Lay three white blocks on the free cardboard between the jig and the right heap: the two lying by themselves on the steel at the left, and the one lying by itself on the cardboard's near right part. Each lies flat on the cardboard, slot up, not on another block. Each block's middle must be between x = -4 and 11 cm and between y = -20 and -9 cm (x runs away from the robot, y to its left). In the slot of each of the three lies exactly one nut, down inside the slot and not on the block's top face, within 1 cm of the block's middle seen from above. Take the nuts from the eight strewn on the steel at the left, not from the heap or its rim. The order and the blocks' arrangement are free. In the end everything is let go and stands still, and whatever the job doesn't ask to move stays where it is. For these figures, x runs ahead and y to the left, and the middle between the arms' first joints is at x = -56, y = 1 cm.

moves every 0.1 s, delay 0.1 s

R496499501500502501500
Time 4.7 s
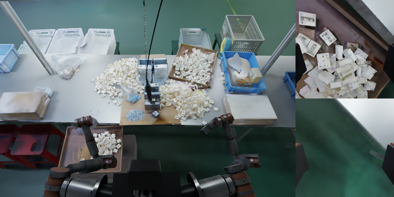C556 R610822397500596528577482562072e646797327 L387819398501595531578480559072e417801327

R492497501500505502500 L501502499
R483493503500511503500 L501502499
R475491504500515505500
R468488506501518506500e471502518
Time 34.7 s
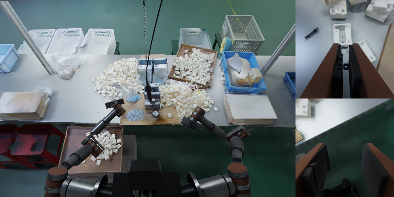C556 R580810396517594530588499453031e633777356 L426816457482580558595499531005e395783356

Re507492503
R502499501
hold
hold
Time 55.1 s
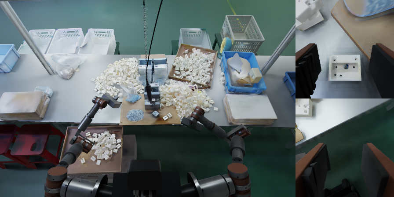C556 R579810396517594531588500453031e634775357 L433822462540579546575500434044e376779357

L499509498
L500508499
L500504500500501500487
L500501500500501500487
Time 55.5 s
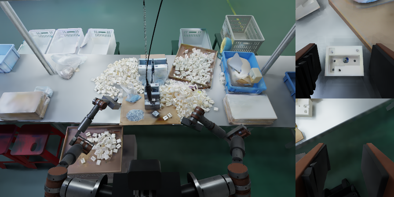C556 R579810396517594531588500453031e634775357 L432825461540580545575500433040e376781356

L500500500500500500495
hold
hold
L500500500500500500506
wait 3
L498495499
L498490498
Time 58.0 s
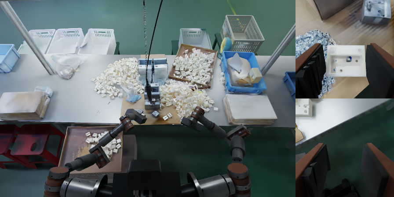C556 R579810396517594531588500453031e634775357 L489811420539579547578500437035e408793345

L543500488500514500500e507483516
L537501492500514500500e503480520
L532503496500513501500
L531505496500510500500
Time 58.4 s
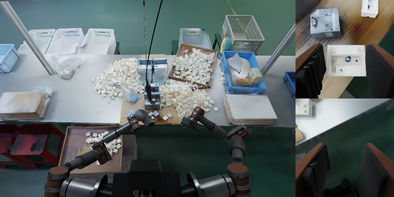C556 R579810396517594531588500453031e634775357 L507812415548579538563499422035e413787349

L526508497500506500500
L521511498e506489508
L514508499e500489510
L507505500
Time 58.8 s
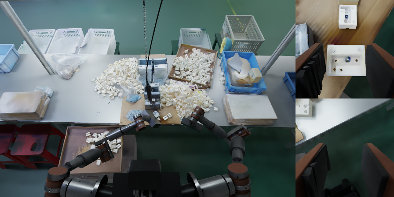C556 R579810396517594531588500453031e634775357 L518816414551579534556499417035e418782352

L503502501
hold
hold
hold
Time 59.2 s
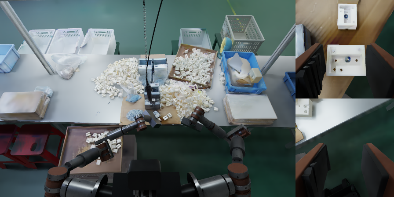C556 R579810396517594531588500453031e634775357 L519817415550580534556500417035e418781353

L504503502
L508505504
L512507506
L514509507e508489505
L510508505e503491506
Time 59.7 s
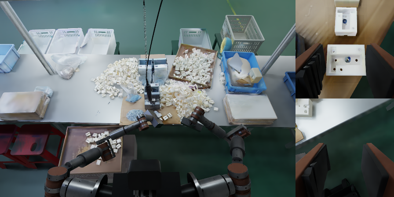C556 R579810396517594531588500453031e634775357 L523820417550580534556499417035e421779353

L504508503
L501507501
L500505500
L500504500
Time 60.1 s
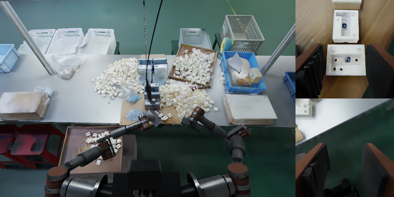C556 R579810396517594531588500453031e634775357 L525822418550579534556500417035e422777354

L500503500
L500501500500501500514
L500500500500501500510
hold
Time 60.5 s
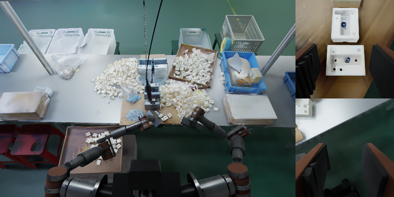C556 R579810396517594531588500453031e634775357 L525823418551579534556500417045e422777354

hold
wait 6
L499494500
L498487499
L497473498500500499515
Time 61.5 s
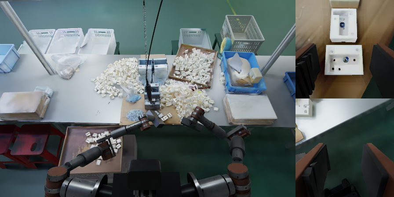C556 R579810396517594531588500453031e634775357 L525822417551579533555500417046e422777355

L496462498500500499515
L496463499
L497467498
L498477499
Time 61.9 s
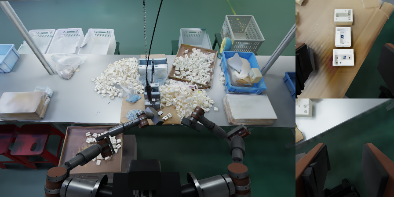C556 R579810396517594531588500453031e634775357 L524808416551579533555499416061e421774357

L499487500
L499494500
Le497495504
Le497496504
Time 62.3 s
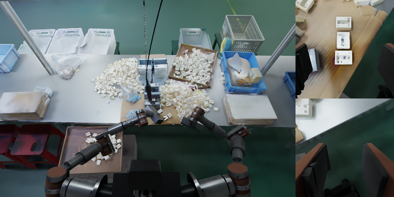C556 R579810396517594531588500453031e634775357 L523803416551579533555499417061e421772359

hold
hold
hold
hold
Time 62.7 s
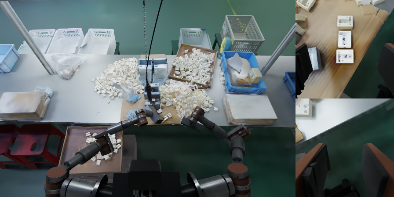C556 R579810396517594531588500453031e634775357 L522803416551579533556499417061e420771360

hold
hold
hold
hold
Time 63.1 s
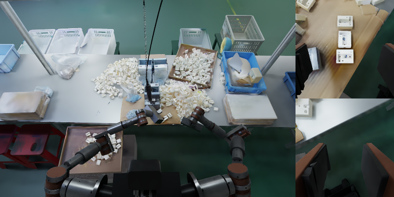C556 R579810396517594531588500453031e634775357 L522803416551579533556499417061e420771360

hold
hold
hold
hold
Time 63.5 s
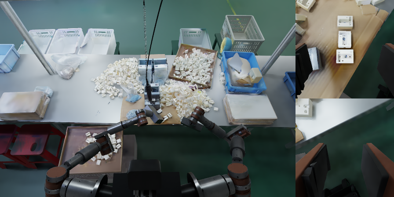C556 R579810396517594531588500453031e634775357 L522803416551579533556499417061e420771360

hold
hold
hold
hold
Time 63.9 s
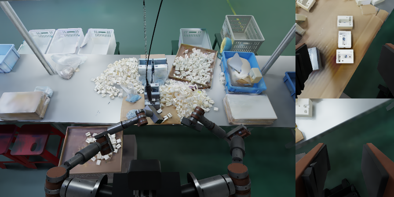C556 R579810396517594531588500453031e634775357 L522803416551579533556499417061e420771360

done
